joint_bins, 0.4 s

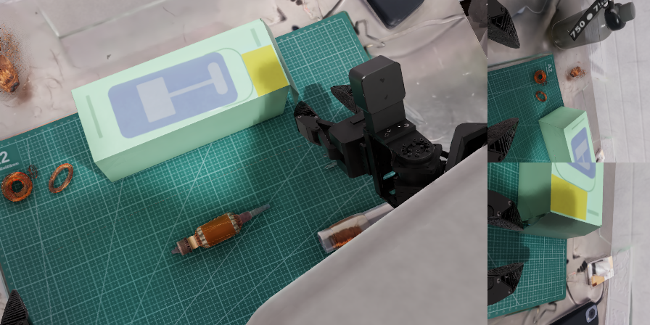R joints 16 -24 17 -138 -47 56 -44, 383 -132 59, 72 8 -69, 10 -99 -1, 46. L joints 57 8 49 -160 27 48 -33, 266 341 184, 78 -21 -59, -27 -96 -1, 92. Camera 152 64 826, 23 -8 -97, -33 -94 0

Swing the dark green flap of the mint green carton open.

121 113 139 148 145 102 158 123 128 128 128 128 128 128 128 255
